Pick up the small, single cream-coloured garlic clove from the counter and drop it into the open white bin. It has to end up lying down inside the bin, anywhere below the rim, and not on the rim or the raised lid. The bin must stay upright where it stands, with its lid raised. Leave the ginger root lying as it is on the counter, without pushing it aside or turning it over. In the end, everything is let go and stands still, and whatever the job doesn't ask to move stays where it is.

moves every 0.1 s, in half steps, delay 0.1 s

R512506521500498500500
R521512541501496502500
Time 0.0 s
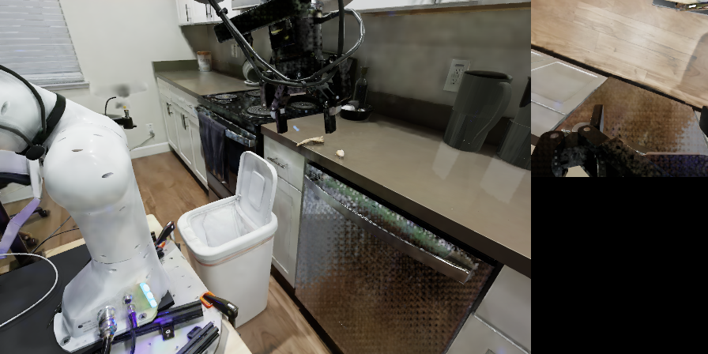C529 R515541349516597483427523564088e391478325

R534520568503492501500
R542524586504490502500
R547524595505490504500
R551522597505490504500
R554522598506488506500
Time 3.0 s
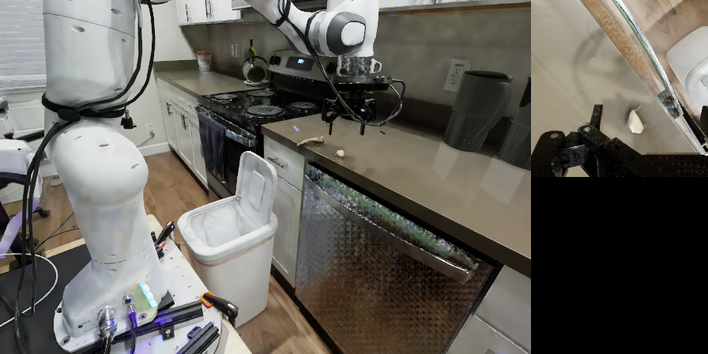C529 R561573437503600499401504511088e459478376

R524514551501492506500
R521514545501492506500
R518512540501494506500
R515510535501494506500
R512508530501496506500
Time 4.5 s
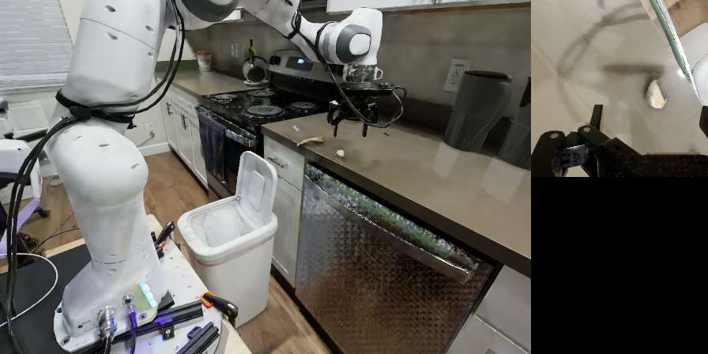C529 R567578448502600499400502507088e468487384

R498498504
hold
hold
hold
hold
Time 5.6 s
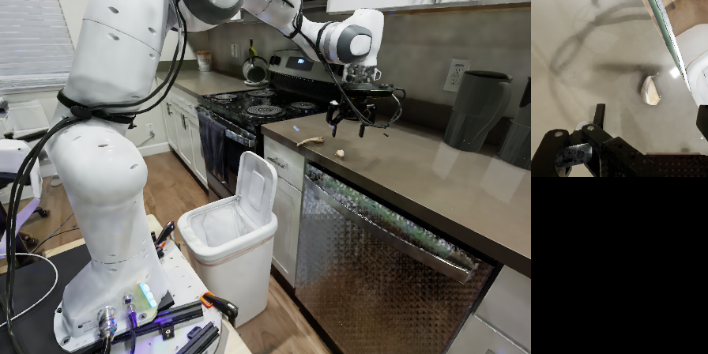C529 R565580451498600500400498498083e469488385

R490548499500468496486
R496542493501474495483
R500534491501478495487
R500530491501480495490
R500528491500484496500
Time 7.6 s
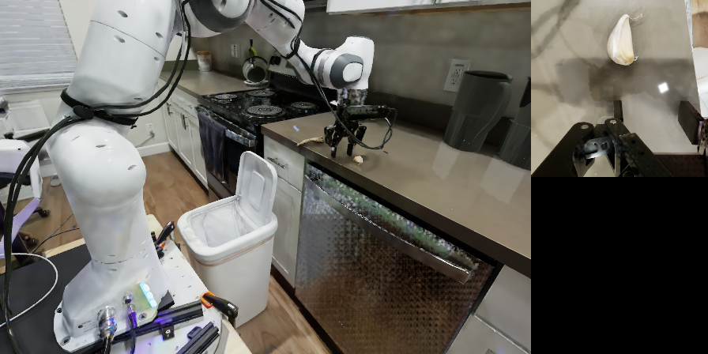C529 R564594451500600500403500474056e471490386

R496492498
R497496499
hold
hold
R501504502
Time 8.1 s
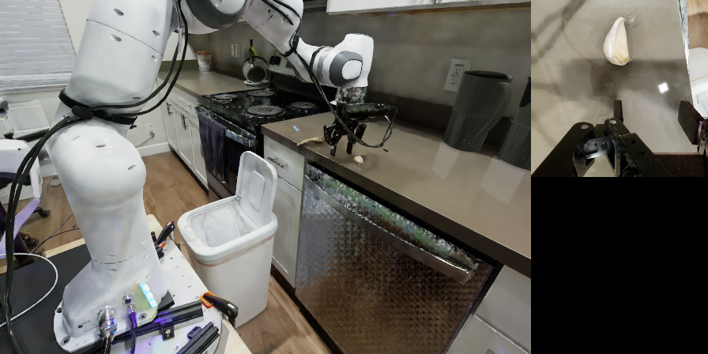C529 R563593450500600500403500474056e470489385

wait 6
R519494496
R536486491
R551486476
R558488465
R552494461
R541502463
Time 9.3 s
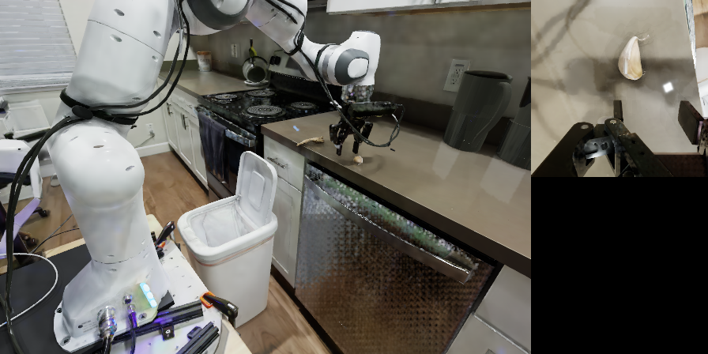C529 R570591446502600500403502477056e471489384

R530508467499494503500
R522508474499494503500
R518508478499494503500
R515506482499494503500
R513508483499494503500
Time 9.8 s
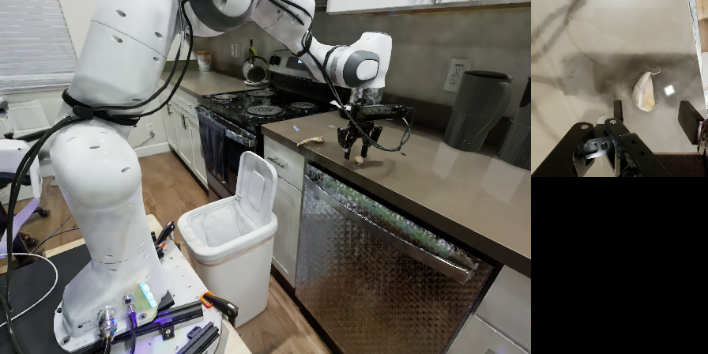C529 R573592441501600500403501477056e473490383

R512508481499494503500
R511510480499494503500
R511508482499494503500
R508506486501494502500
R507504492
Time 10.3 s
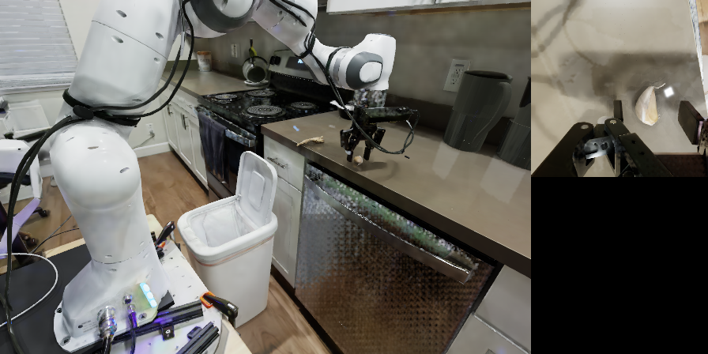C529 R574593438501600500403501477056e474490382

R504504495
R502504496
R502504496
R502504496
hold
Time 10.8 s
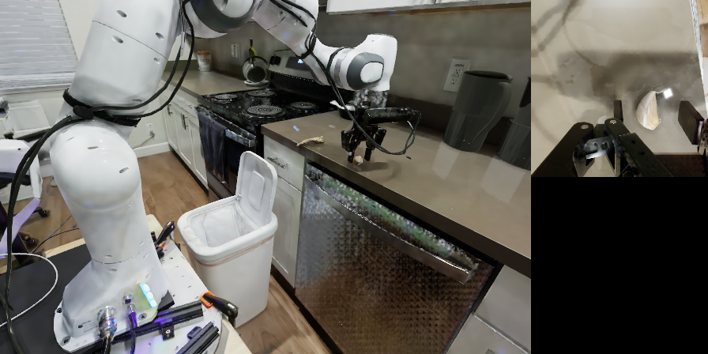C529 R575593437501600499403501475056e474490382

hold
R499500505
R499500505
R499498505
hold
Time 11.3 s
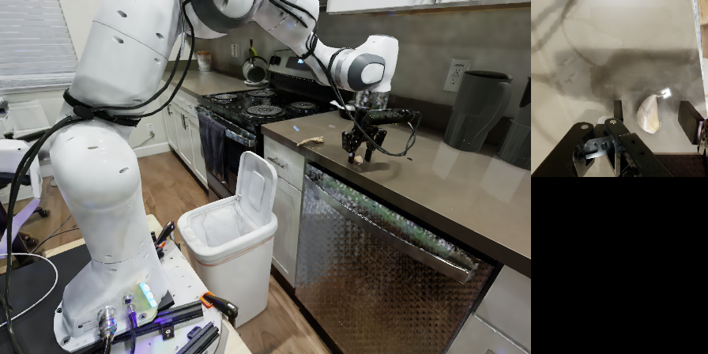C529 R575593437500600500403500475056e474490382

hold
hold
hold
R501498502500500500460
R501498502500500500460
R501498502500500500460
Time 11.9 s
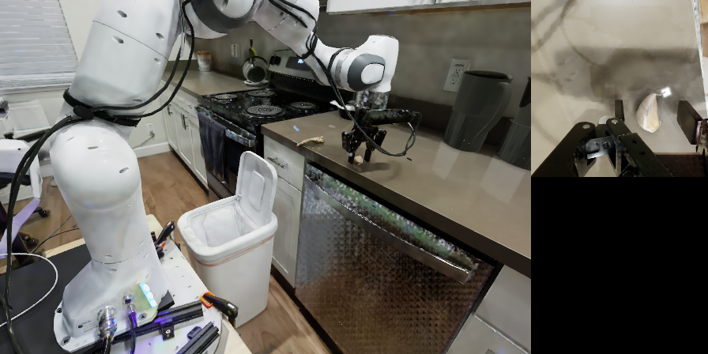C529 R575593438500600500403500475044e474490382

R501498502500500500460
R501498502500500500466
R501500502498500501475
R500500500498500501481
R500500500498500501481
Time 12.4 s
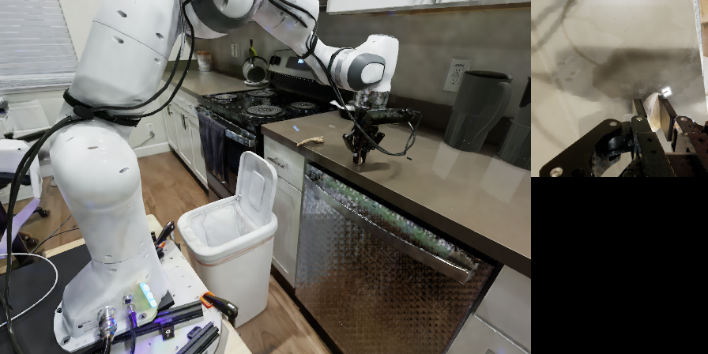C529 R575593438500600501403500475020e474490382

R501502497498500501481
hold
hold
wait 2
R500484500
R500470500
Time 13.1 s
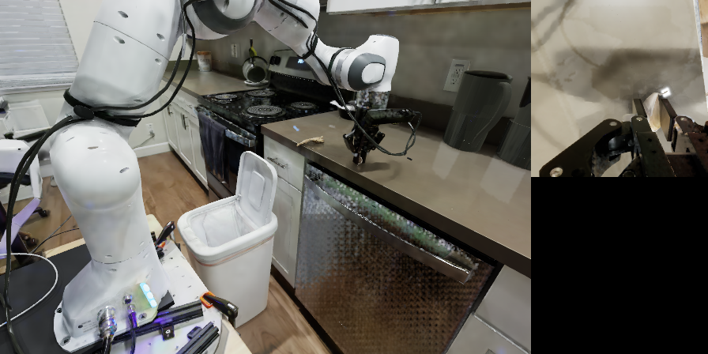C529 R575593438500600500403500475020e475491382

R500446500
R499428498
R495418496
R494416494
R493438492
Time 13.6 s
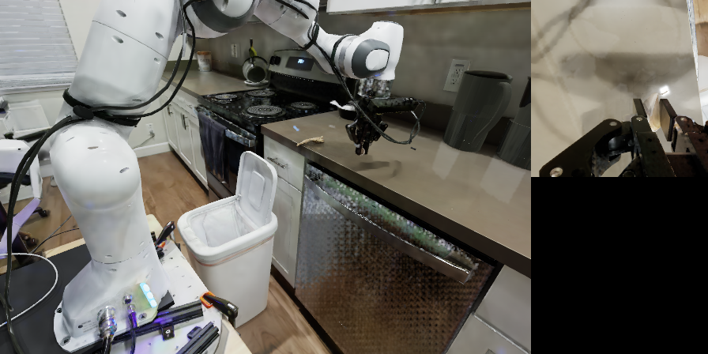C529 R576583439499600500403499474020e474490382

R492462491
R492484491
R494494490
R494496490
R494496490
R494496490
R494496490
R495496491
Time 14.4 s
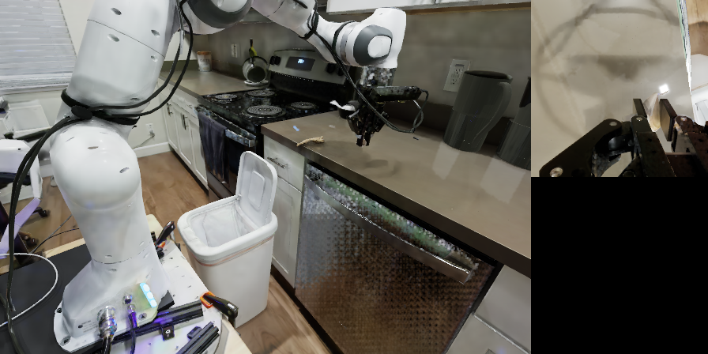C529 R576578439500600500403500474020e473488381

R493496492
R494498494
R495500499
hold
hold
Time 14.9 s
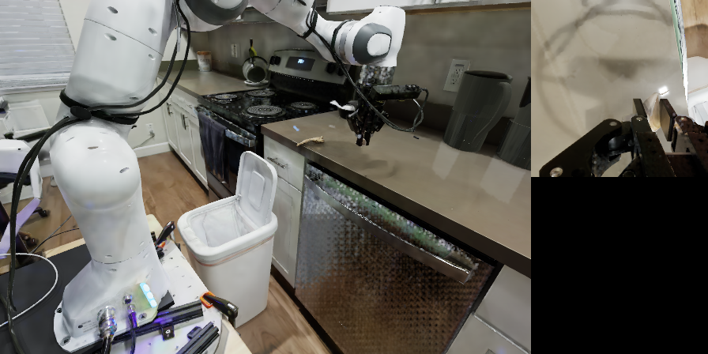C529 R575578437500600500403499475020e472487380

R502502503
R503502505
R503500505
R504500502
R504500502
R505500501
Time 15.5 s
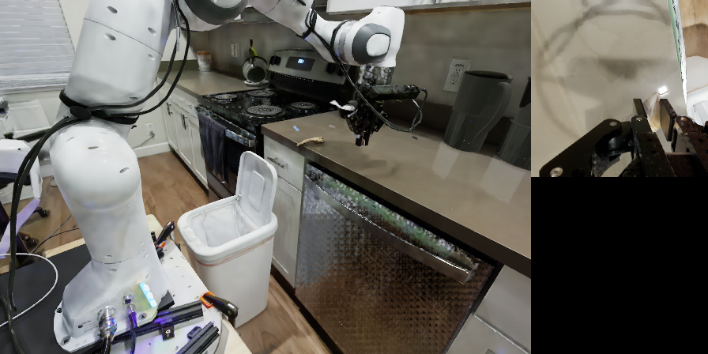C529 R574578438500600500403500475020e472487380

R505500501
R505500501
R504500500
R481502506
R457502513
R428502518
R406500521500502500490
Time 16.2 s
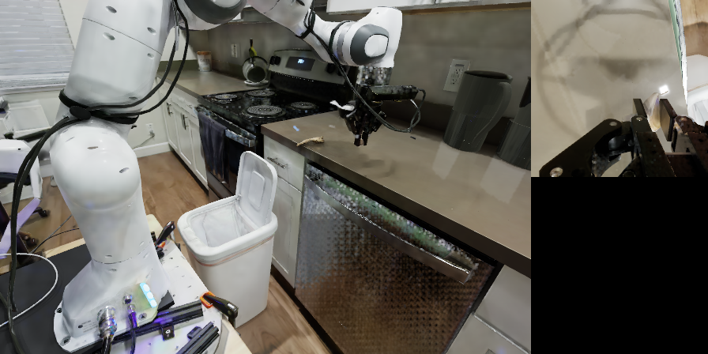C529 R572579440500600500403500475020e470486380

R395498521
R389500520499504498490
R387502516499506498490
R390504512499506498490
R391506511500506500490
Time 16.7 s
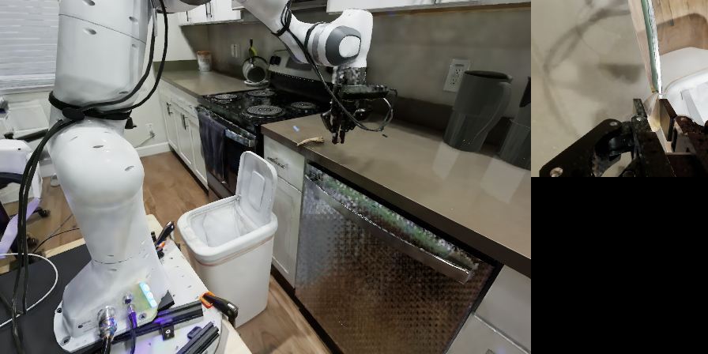C529 R554579446500600500403500477020e461479378

R393506510500508500490
R398508510500508500490
R399508512499508498490
R400510514499508498490
R401512515501508497490
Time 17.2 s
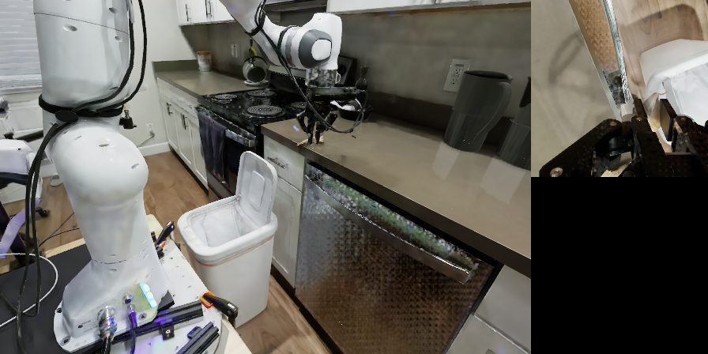C529 R535581450499600500402499481020e452474374

R402514514501508497490
R404516513502510499490
R406516512500510500490
R407518514500510500490
R408520516501510497490
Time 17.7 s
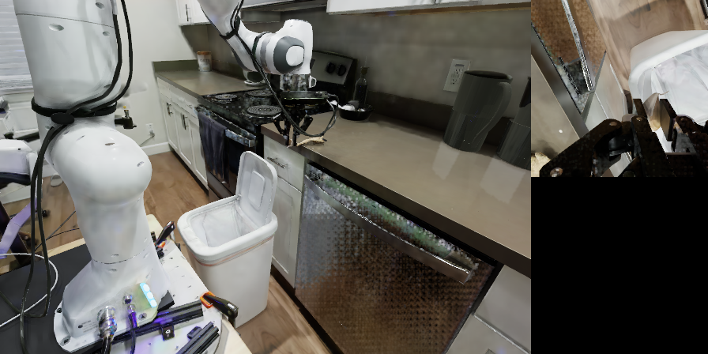C529 R518585454499600500401499485020e446471372

R410520517501510497490
R409524515501510497490
R412526516500510500490
R414528515500512500490
R417532515502512499490
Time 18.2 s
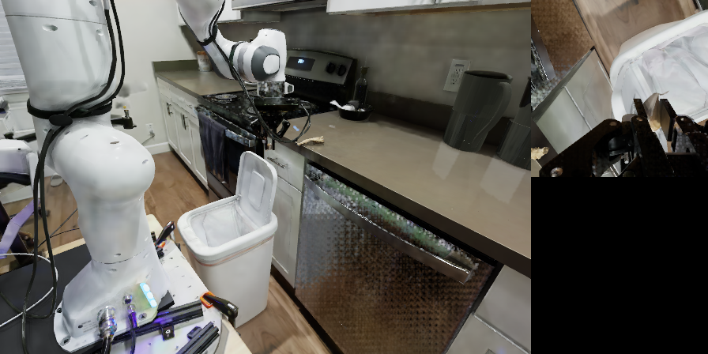C529 R500591459500600499400500491020e441470371

R418536517502512499490
R420538518502510499490
R422542517500510500490
R425546518499510498490
R429550520499510498490
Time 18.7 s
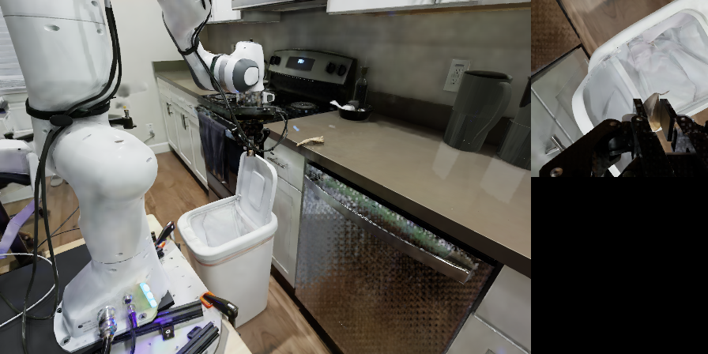C529 R484599462500600500400500496020e439470373

R432560523500510500490
R435568523500510500490
R439572523500510500490
R444578523500510500490
R447580524500510500490
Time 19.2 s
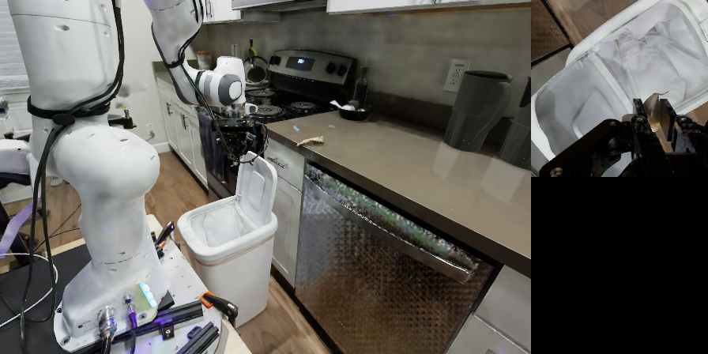C529 R471610465500600500400500501019e439472378

R451582523498510501490
R455588521498510501490
R459592521498510501490
R462594522498510501490
R468598521497508499490
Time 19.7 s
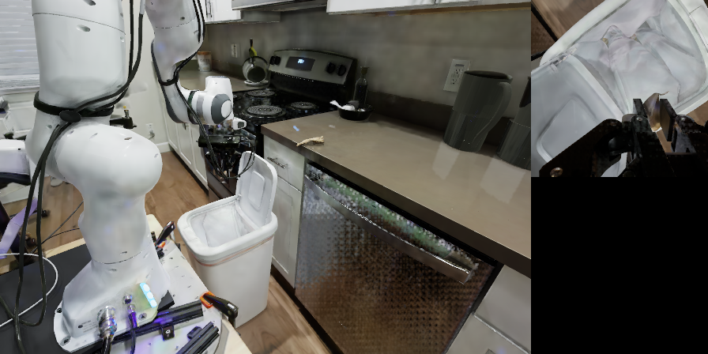C529 R460625467500600500400500506019e441477387

R474600519499508498490
R480602521499508498490
R490606522499506498490
R495608524
R500610523
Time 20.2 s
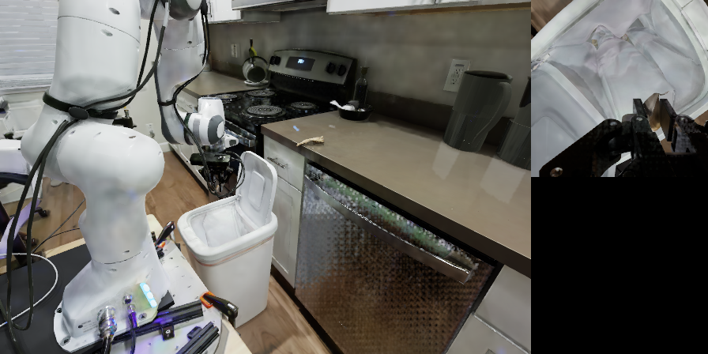C529 R453641468499600501400499508019e443485398

R504608523
R510600522
R514590520
R518576520
R520564519497502495490
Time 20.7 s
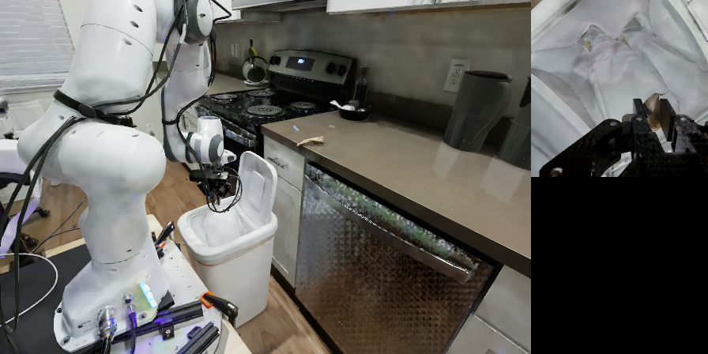C529 R450656468498600501400498509019e445495409

R519550517497502495490
R521542516497502495490
R520538514
R521536513497502495490
R522536510497502495490
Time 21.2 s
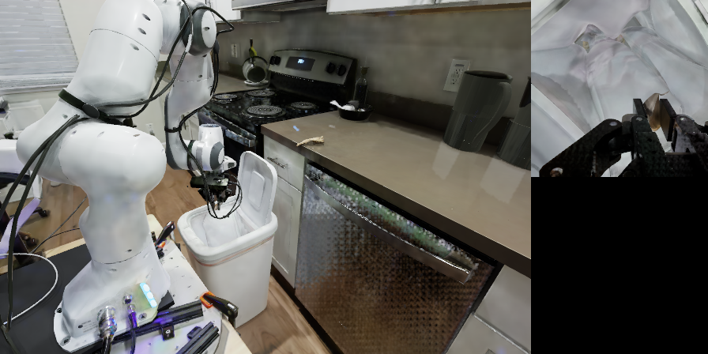C529 R450662469498600501400498509019e445500413

R522536510497502495490
R522536510499502494490
R522530510499502494490
R521524509497502495490
R521520509497500495490
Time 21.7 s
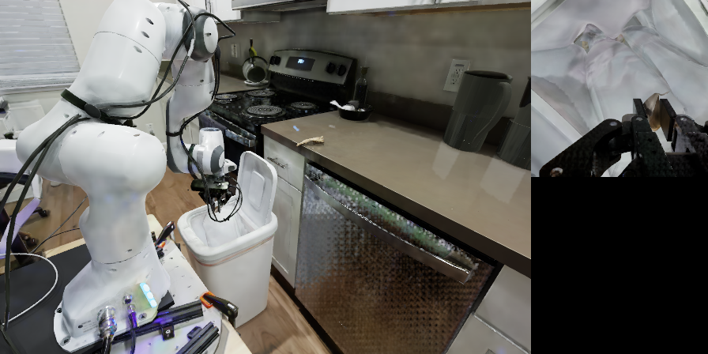C529 R450665469498600501400498509019e446502414

R522516510497500495490
R521516509497500495490
R523516508497502495490
R519516505
R511512503
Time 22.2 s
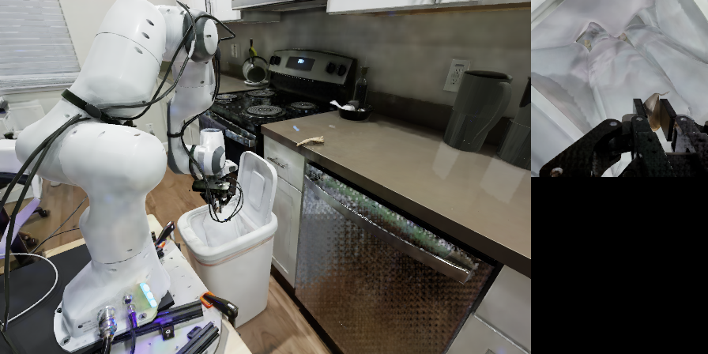C529 R452666471499600501400499509019e445503415

R504506500
hold
R501498497
R501496497
R501496497
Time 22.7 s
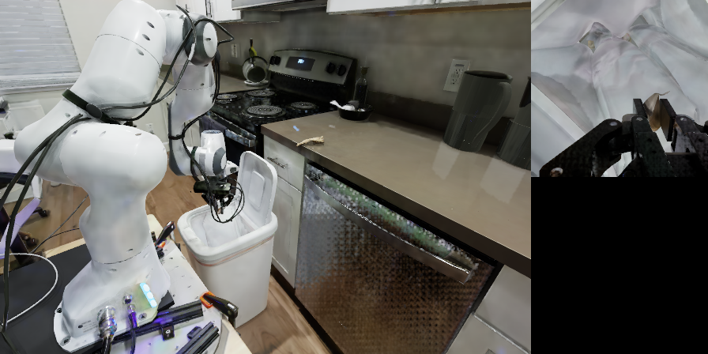C529 R453668471500600500400500510019e445505416

R500496496
R498496497
R499496498
R499496498
R499496498
R499496498
R499496498500500500529
R499496498500500500529
R499496498500500500529
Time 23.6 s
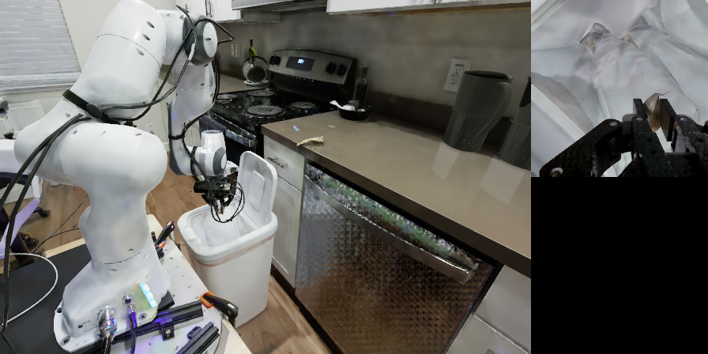C529 R453668471500600500400500510027e445505416

R499496498500500500521
R499496498500500500512
R498496497
R498498497
R498498497
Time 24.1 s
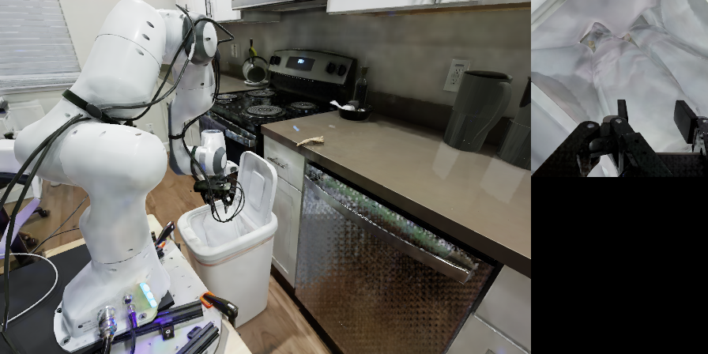C529 R453667471500600500400500510049e445505416

R498498497
hold
hold
hold
hold
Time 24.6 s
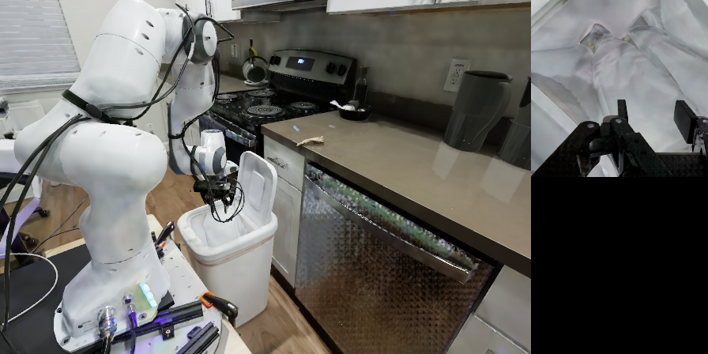C529 R453667471500600500400500510049e444503415

R498480497500500500508
R497460495500500500508
R496424489500500500527
R494396485500500500520
R494374481500500500529
R493362476501500502520
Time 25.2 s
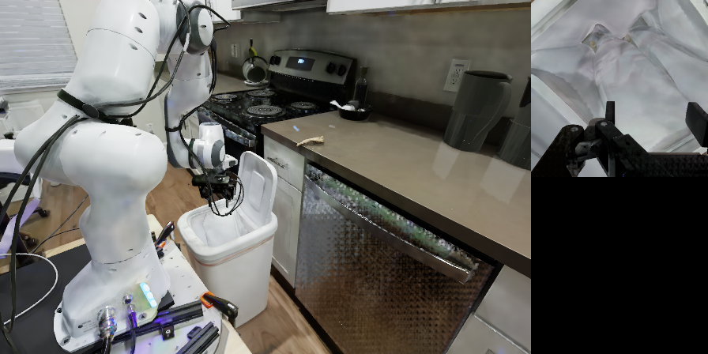C529 R452656470501600500400501509077e443496409

R494372473501500502511
R497388474
R499426478
R498460485
R498486492
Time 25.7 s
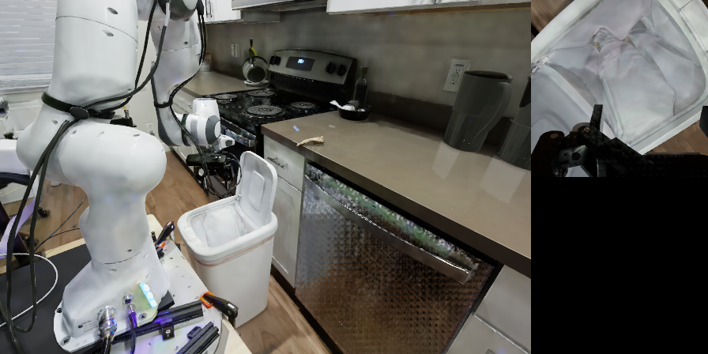C529 R452637467502600500400502509088e440483397

hold
R498502504
R500502507
R502502508
R502502508
